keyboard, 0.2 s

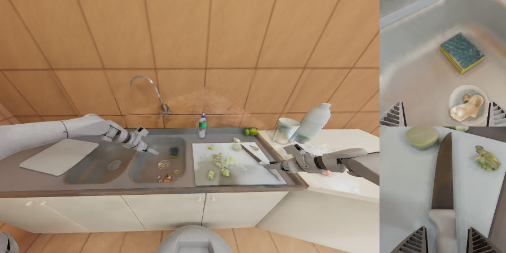R 500 570 433, -23 79 56, 92 -1 39, 50. L -273 559 550, 27 85 46, 84 3 -55, 100. Base. Camera 611, 0 54 84, 100 0 0

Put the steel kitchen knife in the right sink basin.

R> a1 w1 x1 L> a32 r4 s8 k2 e4 j1 z2
